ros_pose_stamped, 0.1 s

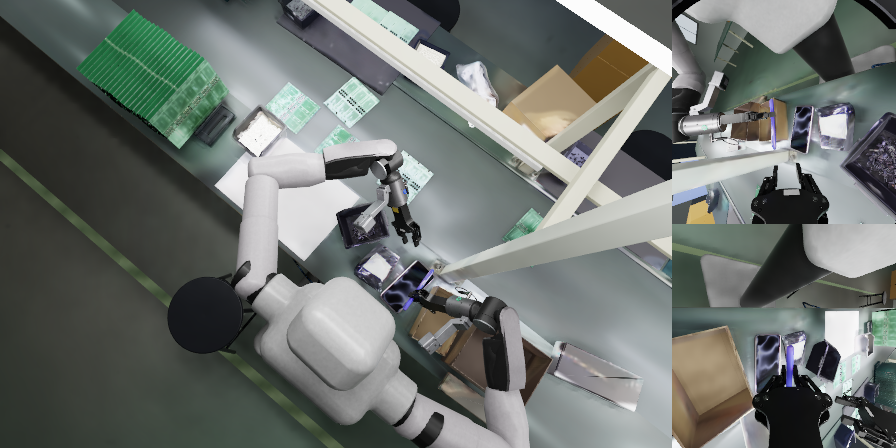R 239 -115 145, -20 57 -80, 10 82 56, 12. L 357 -1 186, -31 -70 -65, -9 70 -71, 33. Camera 66 52 1377, 16 12 -98, 63 -77 1
right_pose: {position: {x: 0.2389, y: -0.1148, z: 0.1447}, orientation: {x: -0.021, y: -0.949, z: -0.296, w: 0.110}}
right_gripper: {position: 0.0115}
left_pose: {position: {x: 0.3573, y: -0.0015, z: 0.1858}, orientation: {x: -0.019, y: -0.908, z: 0.386, w: 0.161}}
left_gripper: {position: 0.0335}

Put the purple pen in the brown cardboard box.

right_pose: {position: {x: 0.2296, y: -0.1641, z: 0.1343}, orientation: {x: -0.026, y: -0.975, z: -0.200, w: 0.093}}
right_gripper: {position: 0.0000}
left_pose: {position: {x: 0.3567, y: -0.0010, z: 0.1852}, orientation: {x: -0.021, y: -0.909, z: 0.384, w: 0.161}}
left_gripper: {position: 0.0344}
